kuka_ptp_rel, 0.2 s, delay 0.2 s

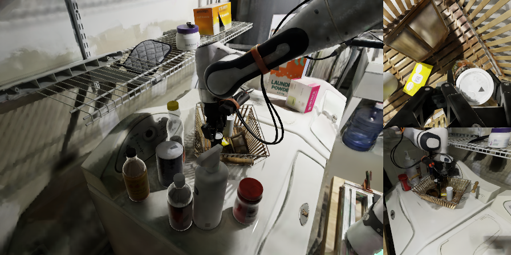R joints -8 14 7 -113 -1 117 6, 551 -6 68, -18 2 -98, 9 100 1, 41. Camera 296 587 593, 42 -69 -59, -85 -53 0

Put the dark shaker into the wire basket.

PTP_REL {A1 -0.12, A2 0.04, A3 0.13, A4 0.06, A5 -0.04, A6 -0.01, A7 0.03}
GRIP(1.2)
